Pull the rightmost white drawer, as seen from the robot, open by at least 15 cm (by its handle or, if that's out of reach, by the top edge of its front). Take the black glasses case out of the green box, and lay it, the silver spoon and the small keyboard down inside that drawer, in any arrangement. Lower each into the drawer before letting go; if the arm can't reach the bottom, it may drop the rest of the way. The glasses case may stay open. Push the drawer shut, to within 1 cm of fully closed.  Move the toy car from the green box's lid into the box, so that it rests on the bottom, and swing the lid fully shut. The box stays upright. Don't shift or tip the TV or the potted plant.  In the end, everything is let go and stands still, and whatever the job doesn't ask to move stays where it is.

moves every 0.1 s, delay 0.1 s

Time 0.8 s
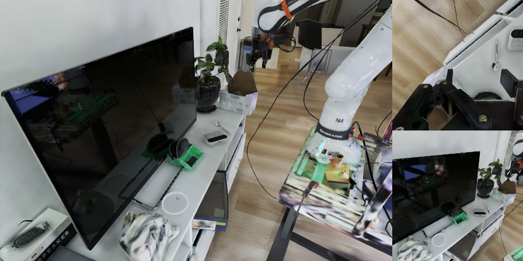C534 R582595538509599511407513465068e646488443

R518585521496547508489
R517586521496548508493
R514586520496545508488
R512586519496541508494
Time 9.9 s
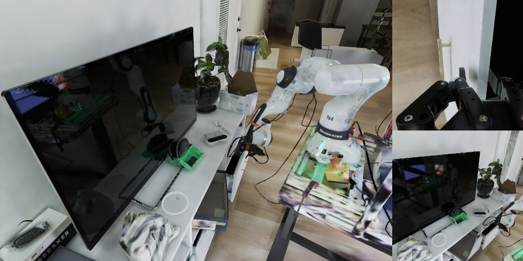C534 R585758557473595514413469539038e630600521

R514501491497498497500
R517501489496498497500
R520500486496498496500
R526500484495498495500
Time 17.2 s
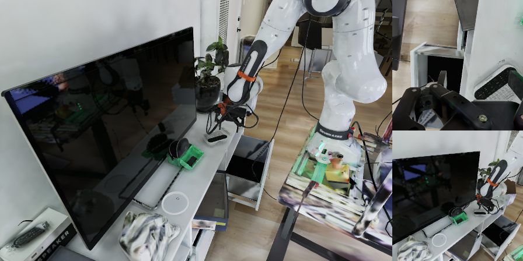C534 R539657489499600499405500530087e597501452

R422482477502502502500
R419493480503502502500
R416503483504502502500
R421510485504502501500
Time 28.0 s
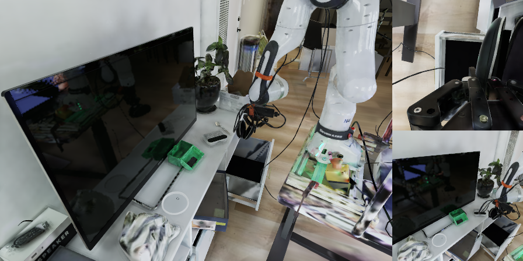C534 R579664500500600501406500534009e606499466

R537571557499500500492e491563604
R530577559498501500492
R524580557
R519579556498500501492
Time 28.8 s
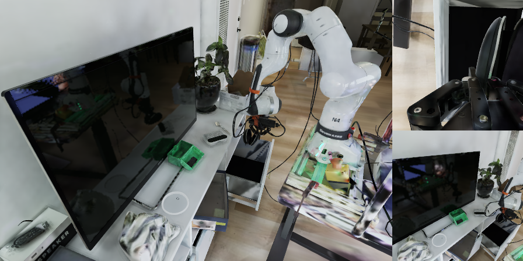C534 R597701533501600500407501538009e606533509

R522575560
R523574559499500501492
R523573559
R519570552
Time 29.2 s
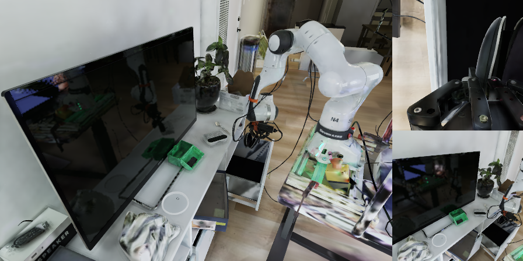C534 R604721550501600501408501540009e609553519

R515567546498499501492
R510566535
R506566527
R502568518
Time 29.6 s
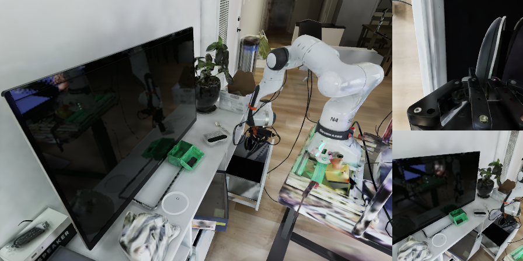C534 R609739563502600500409501541009e612572521

R501569512
R500564508
R500559507
R499546507
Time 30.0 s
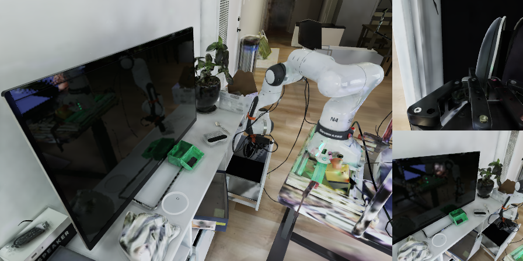C534 R609756565501600499408501539009e613590519

R499535507
R499521507500500500540
R499512506500500500540
R500505504499500500540
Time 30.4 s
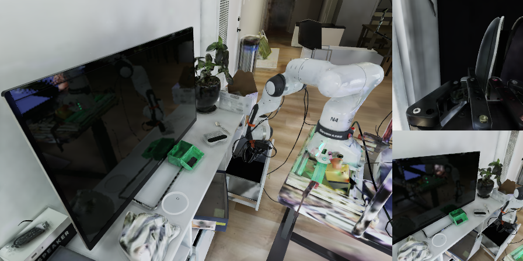C534 R609766566500600501408500539016e615602516

R501503502499501500535
R502502500498501500526
R502502499498501500518
R502501498498500500509
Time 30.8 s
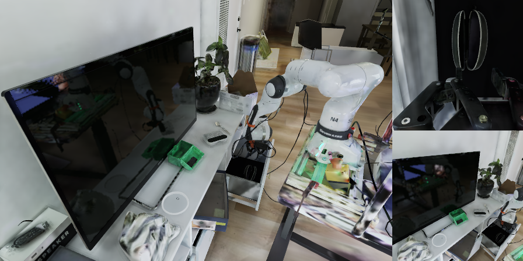C534 R608767567500600501408500539050e615603515

R502501499
hold
hold
hold
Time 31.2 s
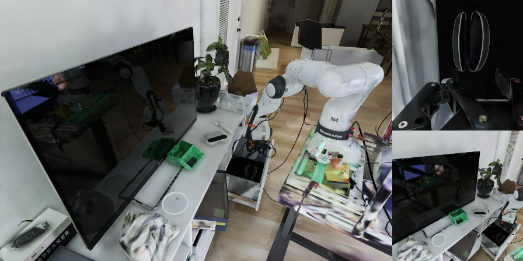C534 R609767567500600500408500539056e615603515

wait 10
R498491500
R498482500
R497462500
R497444499
R495428493
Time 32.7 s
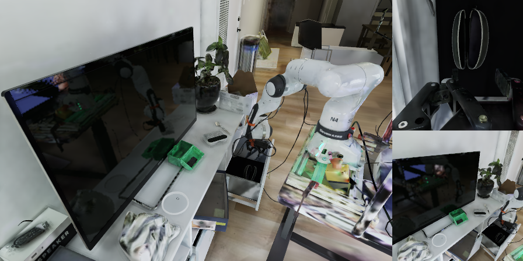C534 R609764568500600500408500540056e615600516

R493417486
R488413469498494500491
R485411454498488500491
R481412438498483499484
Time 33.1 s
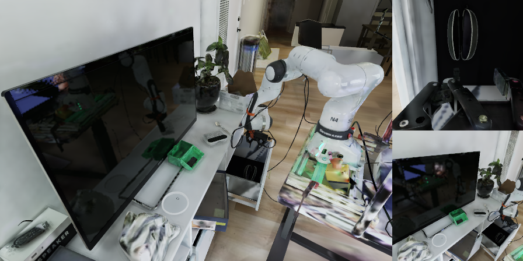C534 R605746569499600501408499539049e612582520

R478414427499480498490
R477415422499478498483
R477415421500477498490
R479415422500477498483
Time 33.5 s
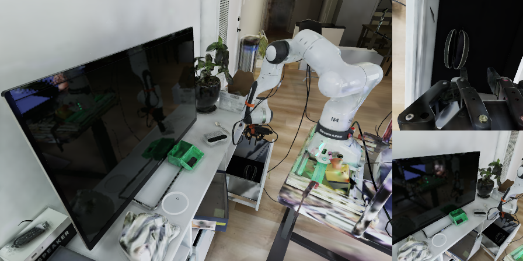C534 R596727553498600499403499522030e607560519

R481415425501477498491
R480416427501477498482
R478418429501477498490
R473422431501477498486
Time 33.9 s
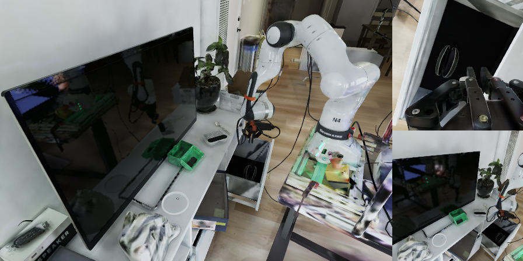C534 R586708534499600498400499501011e601539509

R469426432502476499494
R464432433502476499495
R462437434501476499500
R458442437501476499500
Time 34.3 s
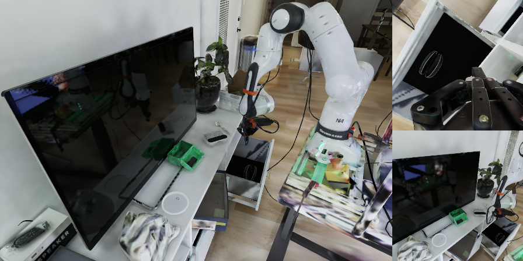C534 R572690515499600499403499477001e594523492

R455446440501477499500
R452449441501478499500
R449452442502479499500
R445458444502479500500
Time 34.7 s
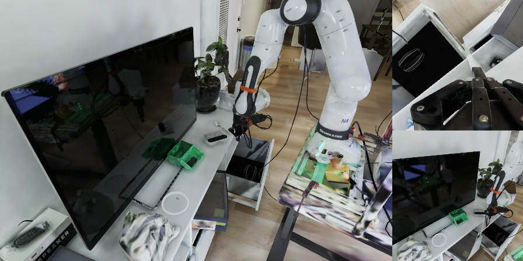C534 R555677497500600498412499453001e590512471

R440464447501478500500
R433476454503479503500
R427486461506481506500
R424499469508483508500
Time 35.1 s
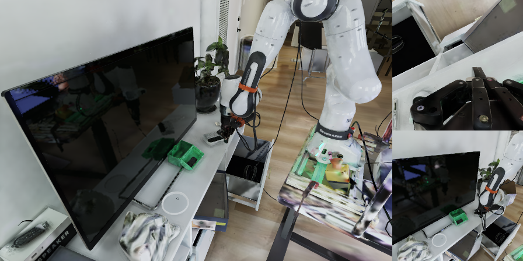C534 R535668479498600500425498433001e590507456

R421512473509484510500
R423521479510485510500
R425527484510486511500
R435526489509489510500
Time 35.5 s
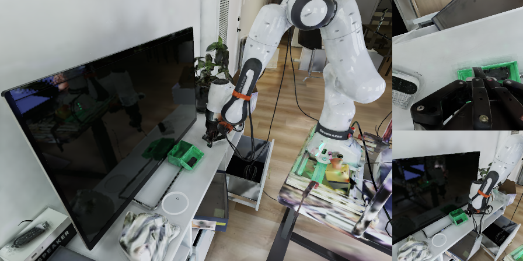C534 R513668470488599505438497421001e584512449

R443523491508491509500
R456516495507493507500
R465511497506495506500
R477505499504497505500
